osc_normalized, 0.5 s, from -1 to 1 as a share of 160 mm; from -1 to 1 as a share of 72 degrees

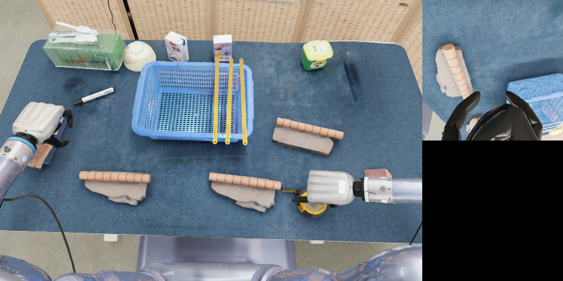R 236 -268 32, -35 3 -94, 11 99 0, 89, tips -37 79 129, -49 152 135, -46 76 90, -56 72 72, -63 75 50. L 386 385 160, 12 -43 -89, 98 -10 18, 32, tips 22 94 113, 47 121 135, 39 78 83, 46 78 64, 56 80 46. Camera 18 2 826, 46 1 -89, 0 -100 -2

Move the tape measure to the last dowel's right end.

[0.000, 0.001, -0.019, -0.001, 0.002, 0.000, -0.02, 0.011, 0.036, -0.026, -0.006, -0.052, 0.006, 0.000, 0.000, 0.000, 0.000, 0.000, 0.000, 0.000, 0.000, 0.000, 0.000, 0.000, 0.000, 0.000, 0.000, 0.000, 0.26, 0.000, 0.000, 0.000, 0.000, 0.000, 0.000, 0.000, 0.000, 0.000, 0.000, 0.000, 0.000, 0.000, 0.000, 0.000]
